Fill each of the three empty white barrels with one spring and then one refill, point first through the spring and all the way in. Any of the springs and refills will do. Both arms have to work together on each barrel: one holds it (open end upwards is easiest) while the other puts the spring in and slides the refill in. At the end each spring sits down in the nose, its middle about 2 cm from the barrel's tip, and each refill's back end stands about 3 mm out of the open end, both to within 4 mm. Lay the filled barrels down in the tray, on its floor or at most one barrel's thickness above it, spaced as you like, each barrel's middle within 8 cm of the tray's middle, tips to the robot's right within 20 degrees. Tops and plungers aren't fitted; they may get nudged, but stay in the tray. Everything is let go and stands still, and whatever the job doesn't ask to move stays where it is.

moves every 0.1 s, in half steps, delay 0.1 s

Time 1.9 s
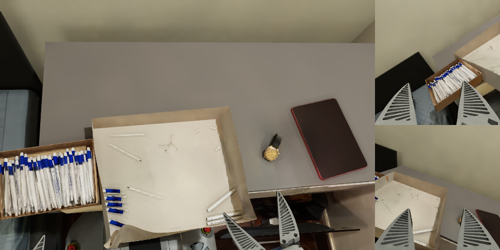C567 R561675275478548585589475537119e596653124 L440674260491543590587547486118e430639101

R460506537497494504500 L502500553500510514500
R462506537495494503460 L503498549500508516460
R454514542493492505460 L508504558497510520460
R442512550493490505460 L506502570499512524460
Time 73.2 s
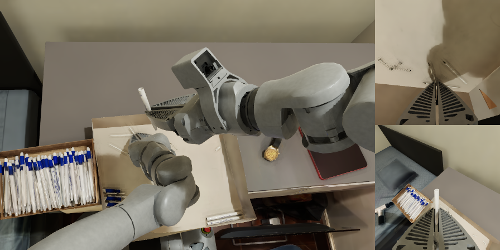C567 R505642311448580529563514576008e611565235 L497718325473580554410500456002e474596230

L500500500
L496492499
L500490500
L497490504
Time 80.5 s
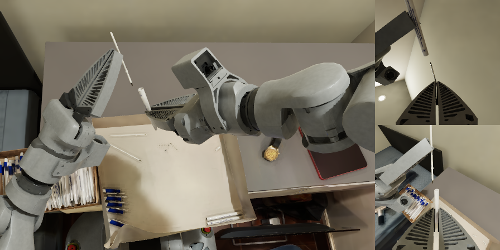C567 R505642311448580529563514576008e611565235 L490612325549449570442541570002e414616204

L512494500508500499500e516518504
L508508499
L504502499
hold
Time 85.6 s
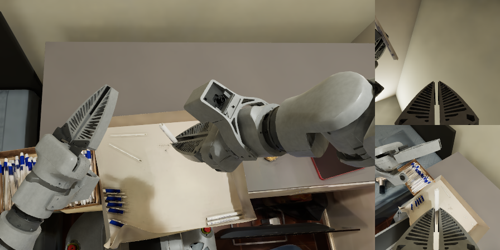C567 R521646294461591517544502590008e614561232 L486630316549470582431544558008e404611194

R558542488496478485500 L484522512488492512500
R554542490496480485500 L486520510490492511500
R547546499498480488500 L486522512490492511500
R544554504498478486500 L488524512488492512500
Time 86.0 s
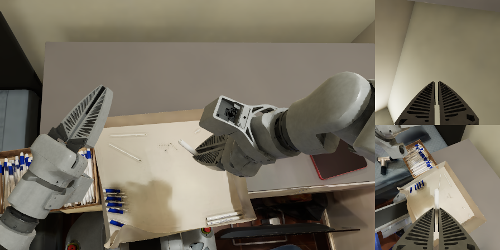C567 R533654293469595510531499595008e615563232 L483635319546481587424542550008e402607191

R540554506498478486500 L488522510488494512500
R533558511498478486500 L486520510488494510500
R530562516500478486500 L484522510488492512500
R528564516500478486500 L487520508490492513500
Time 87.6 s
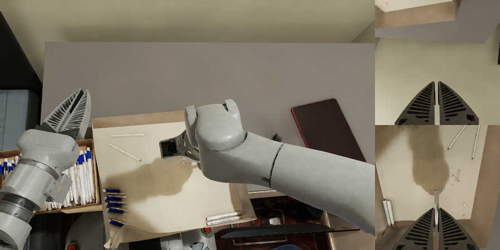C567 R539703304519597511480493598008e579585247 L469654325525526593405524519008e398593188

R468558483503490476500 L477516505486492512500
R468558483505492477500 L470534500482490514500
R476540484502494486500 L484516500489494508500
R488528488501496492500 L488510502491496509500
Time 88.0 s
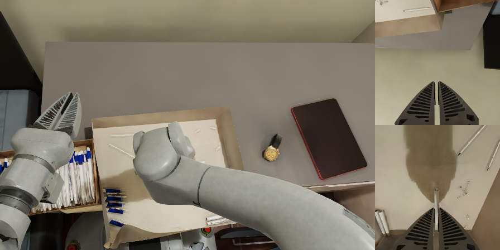C567 R533713301531594515474493596008e564594246 L463657325517536592402516511008e398590189

R499522496501498494500 L478520501486492512500
R499518494 L483512504489494508500
R500510498 L488508502491496509500
R502508500 L484512502491496509500
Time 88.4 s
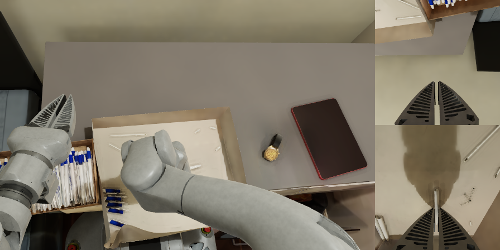C567 R533716301533593516473494596008e560598244 L459661325510544589401510506008e398588190

R502508500 L486512502491496509500
R502508498 L488508502493496507500
R502506500 L492506503493496505500
R502504500 L494506501493496503500
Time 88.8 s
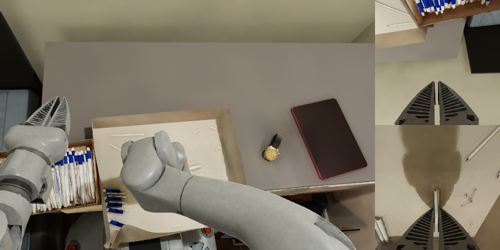C567 R533717301534593515473494596008e560599244 L455664325504550587400504502008e399587192

R500504500 L498504502
R500504500 L498504502495498503500
R502504500 L496508501495498503500
R502504502
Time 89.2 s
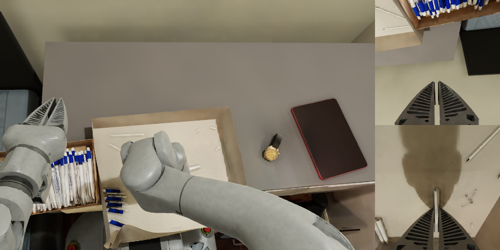C567 R533717301534593516473494596008e560599244 L454665325501552585400501501008e400586193

R502504500500498498514 L500504500498498502500
R500502500500500500507 L500504500495498503500
L504502501
L504500503
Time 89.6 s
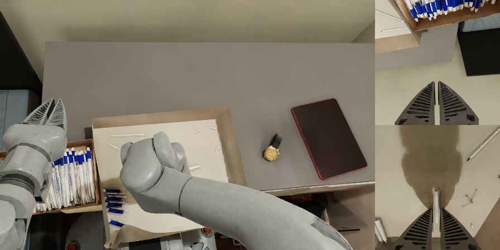C567 R533718301534593516472494596017e560599244 L453666325499554584400499500008e400586194

L504500501
L504500501
L504500501
hold
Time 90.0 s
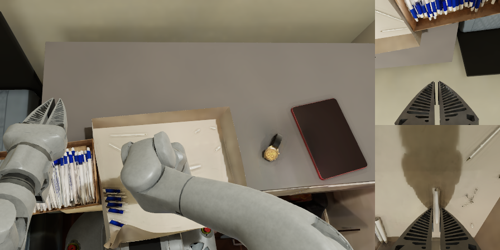C567 R533718301534593516472494596016e560599244 L453666325499554584400500500008e400585195

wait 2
R500496500
R500492500
R500480500
R500470502
R504464501500492500500
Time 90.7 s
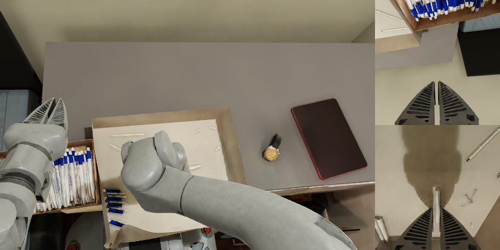C567 R533715301533593515472494596016e561596245 L453666325499554584400500500008e400585195

R507462497498486502500
R513468492493474503500
R518474488493466505500
R526484490493464505500
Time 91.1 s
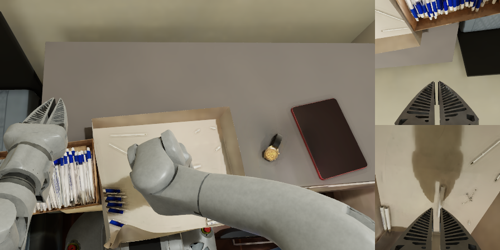C567 R534710297529594516457498590016e569588247 L453666325499554584400500500008e400585195

R526490490491464505500
R524496487491464505484
R522498487492464503484
R522500487492462503500e555480494
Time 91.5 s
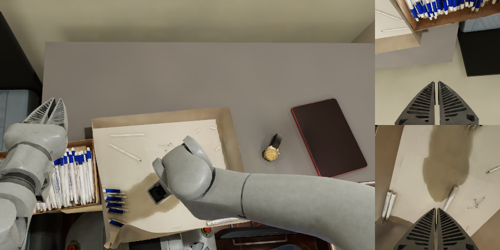C567 R539710294521596516436502577000e580580247 L453666325499554584400500500008e400585195

R520500487492462503500e556482492
R525500479490466503500
R525498481490464503500
R522496485491464505500
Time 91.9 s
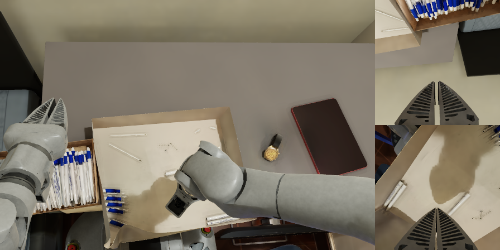C567 R542711290515598514418504557000e589576245 L453666325499554584400500500008e400585195

R521494483491464505500
R521492483490464503500
R521492481490464503500
R525490483490464503500
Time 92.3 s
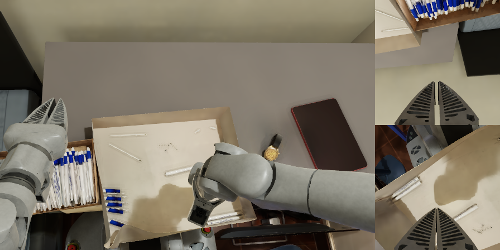C567 R546710286509599510406505533000e596573243 L453666325499554584400500500008e400585195

R525488481490464503500
R527486482489464504500e534498489
R527486480489464504500e532502488
R525490479489466504500
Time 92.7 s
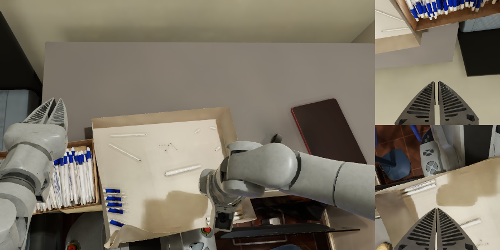C567 R551708281505600503400504507000e601572241 L453666325499554584400500500008e400585195

R521492481489470504500
R520496487492480503500
R520502491494484501500
R518508490496486501500
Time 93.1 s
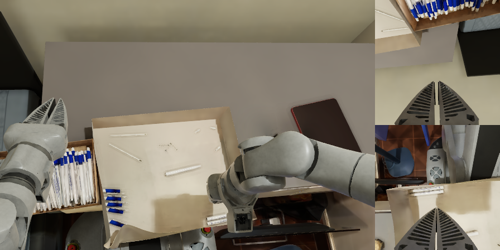C567 R553707278501600498400501490000e604572240 L453666325499554584400500500008e400585195

R518510488496488499500
R514508490496490499500
R511510496498494500500
R508512497498496500500
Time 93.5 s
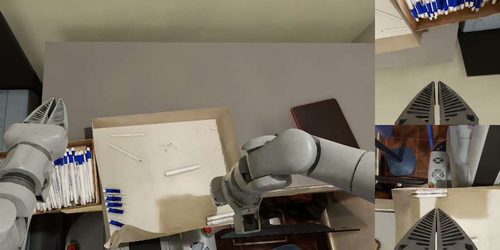C567 R554708277501600495401500484000e604573240 L453666325499554584400500500008e400585195

R508514497
R507514497500496500500
R504510499
R504506499
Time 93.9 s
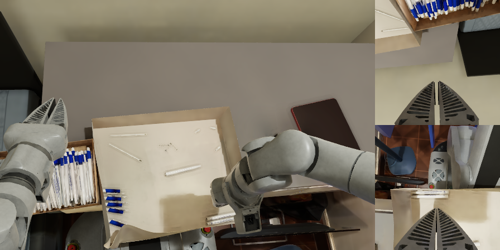C567 R555710276500600495402499482000e604575241 L453666325499554584400500500008e400585195

R504502501
R504502501
R504502501
R504502501
R504502501
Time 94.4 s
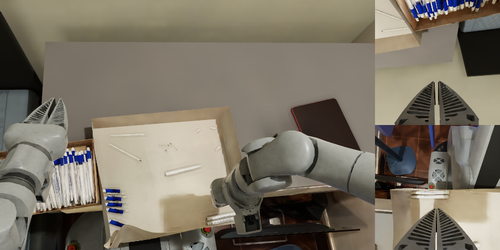C567 R555711276500600495402499482000e604575241 L453666325499554584400500500008e400585195

hold
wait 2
R502504486
R502508474500498500500
R504510472
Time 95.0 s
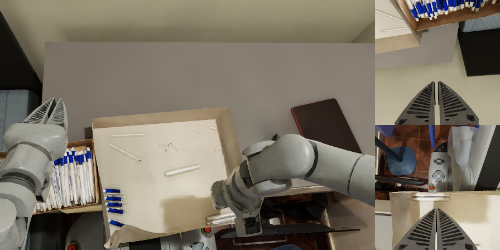C567 R555712273500600495402499481000e605575240 L453666325499554584400500500008e400585195

R505510479
R506510485
R506510489
R503510492
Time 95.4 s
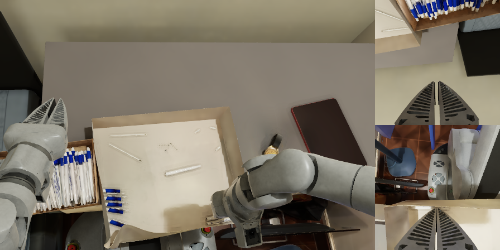C567 R556714269500600495402499481000e607575239 L453666325499554584400500500008e400585195

R503510494
R503508496
R502506498
R502504498
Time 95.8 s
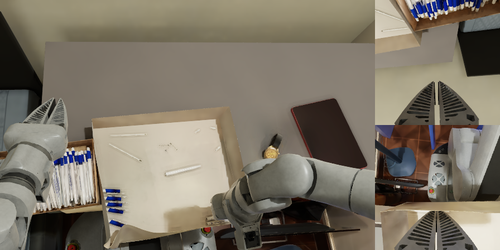C567 R556716268500600495402499481000e607575239 L453666325499554584400500500008e400585195

R502504500
R502504500
hold
R500502502
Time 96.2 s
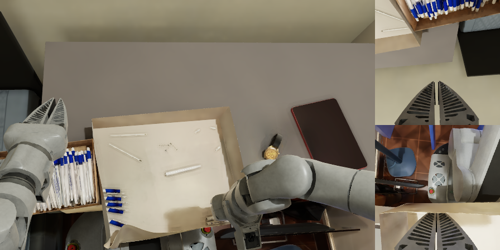C567 R556717268500600495402499481000e607576240 L453666325499554584400500500008e400585195

hold
R498502502
R492502501
R486500500
R480498499
R474500496
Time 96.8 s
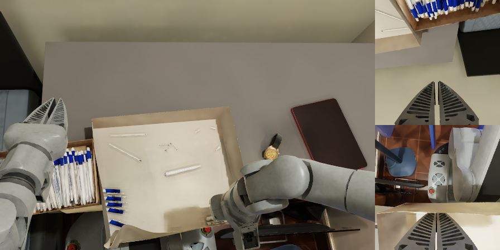C567 R555717268501600495402500481000e606576240 L453666325499554584400500500008e400585195

R474500496
R473500494
R473500494
R473500494
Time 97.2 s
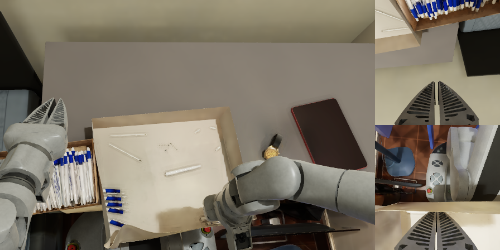C567 R551717268501600495402500481000e604577241 L453666325499554584400500500008e400585195

R475500494
R482500495
R490494497e502508500
R494490497e504506499
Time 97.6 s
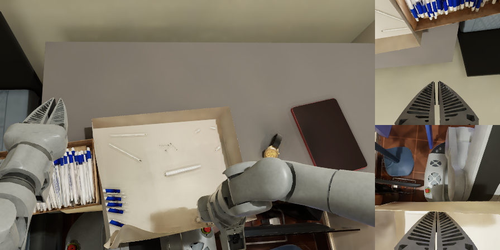C567 R548717268501600496402500481000e603577242 L453666325499554584400500500008e400585195

R499484496
R499478496
R496482497
R496490497
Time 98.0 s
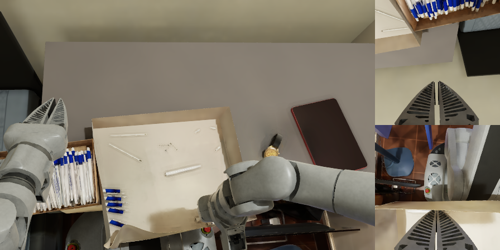C567 R548714267501600495402500481000e604576241 L453666325499554584400500500008e400585195

R496494497
R496494497
R496494497
R496496499
hold
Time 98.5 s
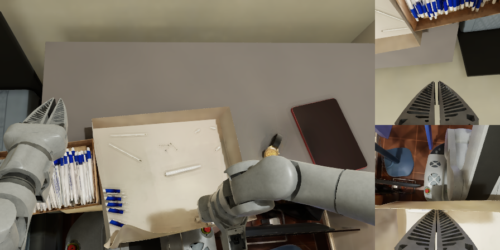C567 R548714267501600495402500481000e604576241 L453666325499554584400500500008e400585195

hold
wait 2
R501492520498498502500
R504486539497496506500
R506484555495492507540
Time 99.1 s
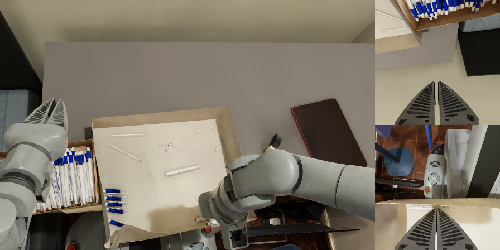C567 R548712271499600494402498480000e603577242 L453666325499554584400500500008e400585195

R509486560495492507540
R509490552495494505540
R505496507491502495540
R500498474488508484540
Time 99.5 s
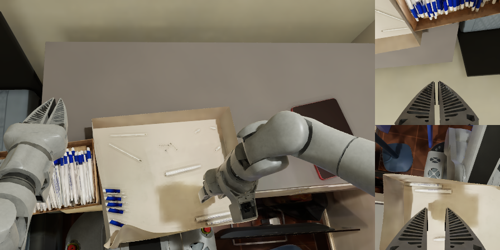C567 R549708280496599490403494478058e600579243 L453666325499554584400500500008e400585195

R500502472492506487540
R510512485501502494540e504504499
R517520492505502497532
R515520494505502497517
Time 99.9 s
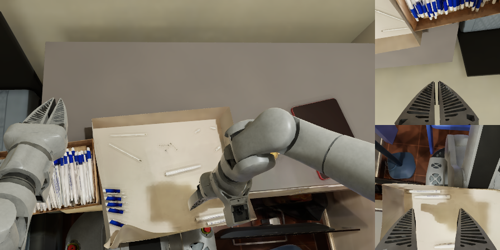C567 R549709276502599488402499481113e597579244 L454666325499554584400500500008e400585195

R512516498505502497506
R512512498
R512510504504500501500
R513510508
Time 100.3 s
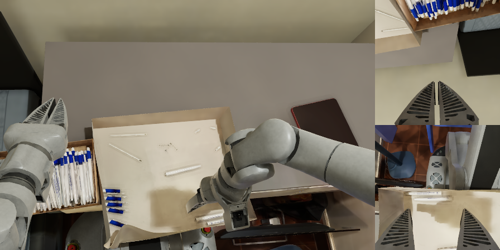C567 R550711275502599490402500481118e599580243 L454666325499554584400500500008e400585195

R509510509
R509512509502500500500
R508512503
R506508499
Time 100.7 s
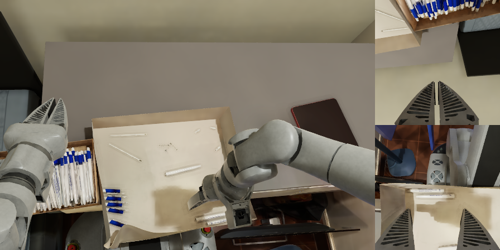C567 R551712277502600491402500481118e600580243 L454666325499554584400500500008e400585195

R504506499
R504506499
R504506499
R504506499
R504506499
R502504498
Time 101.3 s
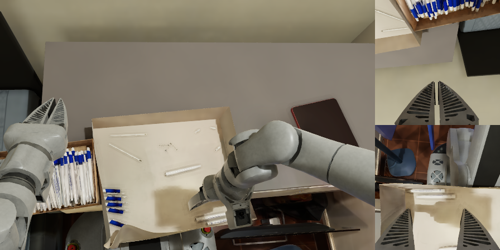C567 R552713277502600491402500481118e600580243 L454666325499554584400500500007e400585195

hold
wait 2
R502502488500498500500
R503504478500496500500
R504504474
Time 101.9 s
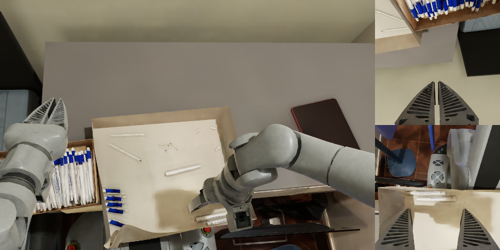C567 R552714274502600491402500480118e601580243 L454666325499554584400500500007e400585195

R503506476
R503508482
R504508488
R505510495
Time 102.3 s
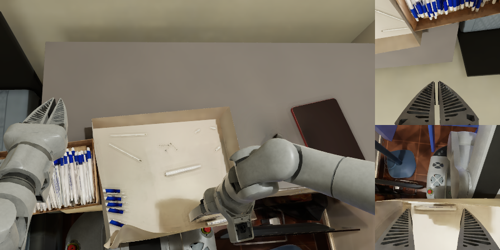C567 R553716270502600491402500480118e603580242 L454666325499554584400500500007e400585195

R503510496
R501510496
R501510496
R500508498
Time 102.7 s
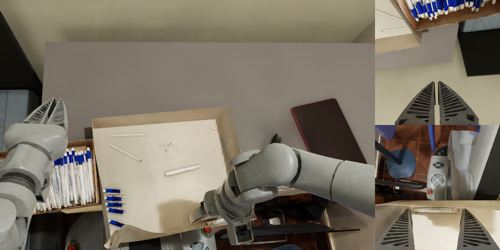C567 R553718269502600491402500480118e603580242 L454666325499554584400500500007e400585195

R500508500
R500504500500500500495
R500500502500500500495
R500500502500500500495
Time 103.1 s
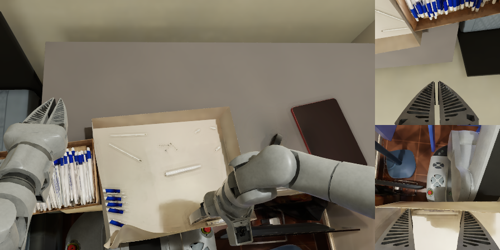C567 R553719269502600491402500480113e603581242 L454666325499554584400500500007e400585195

R500500502500498500495
R500500502500498500495
R500498500500500500495
R500498500500500500495
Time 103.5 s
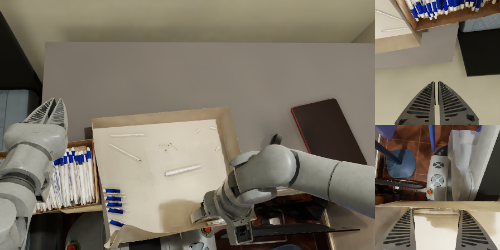C567 R553719269502600491402500479108e603581242 L454666325499554584400500500007e400585195

R500500500500500500495
R500500500500500500495
R500498500500500500495
R500498500500500500495
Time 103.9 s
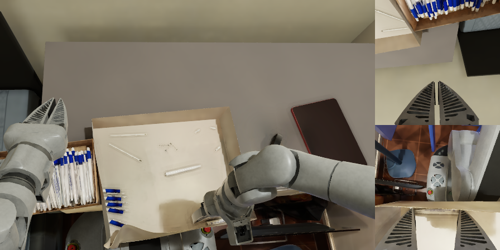C567 R553719269502600491402500479102e603581242 L454666325499554584400500500007e400585195

R500500500500500500495
R500500500500500500495
R499492506500500500508
R499486510
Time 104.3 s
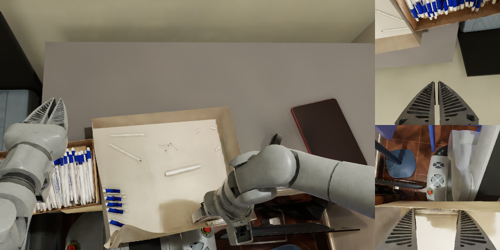C567 R553719269502600491402500479101e603581242 L454666325499554584400500500007e400585195

R495488521
R492494527
R491498519
R490502511
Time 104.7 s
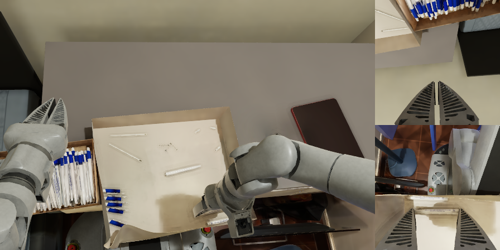C567 R554717274503600492402501479101e601581243 L454666325499554584400500500007e400585195

R490502511
R490504511
R491504509e498516502
R491502507e498516502
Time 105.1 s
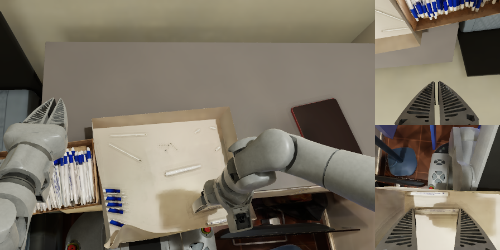C567 R552717276502600491402500479101e600583243 L454666325499554584400500500007e400585195

R499506506
R499508508
R497508510
R495506505
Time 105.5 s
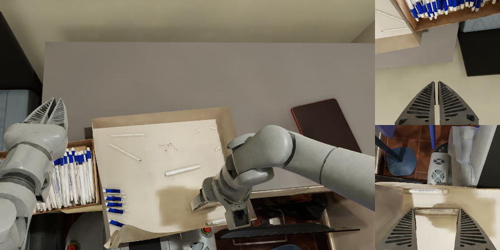C567 R552718278502600491402500480101e599585243 L454666325499554584400500500007e400585195

R496502501
R496500499
R496500499
R496500499
R496500501
R496500501
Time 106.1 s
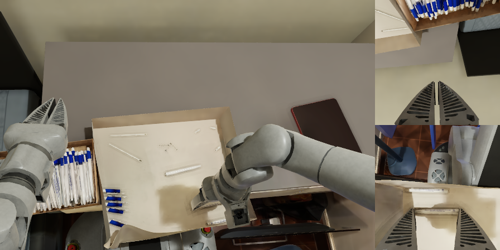C567 R552718278502600491402500479101e599585244 L454666325499554584400500500007e400585195

hold
hold
hold
R498500500500500500516
R500500500500500500516
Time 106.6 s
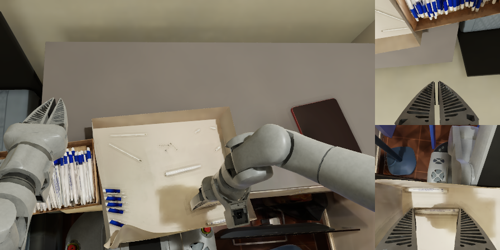C567 R552719278502600491402500479106e599585244 L454666325499554584400500500007e400585195

R500500500500500500511
hold
hold
hold
